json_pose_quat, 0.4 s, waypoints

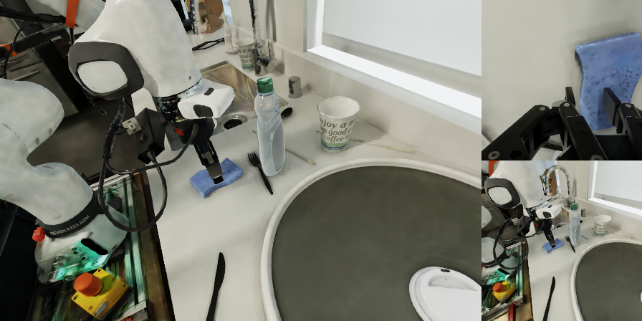R 323 -98 48, 4 -3 -100, 3 100 -3, 35. Camera 283 -482 415, 20 71 -67, 89 -41 -18
{"arm": {"position": [0.323, -0.098, 0.048], "rotation": [0.020, 0.016, 1.000, -0.013], "gripper": 0.035}}

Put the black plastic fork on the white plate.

{"arm": {"position": [0.351, -0.131, 0.058], "rotation": [0.078, -0.237, 0.968, 0.019], "gripper": 0.026}}
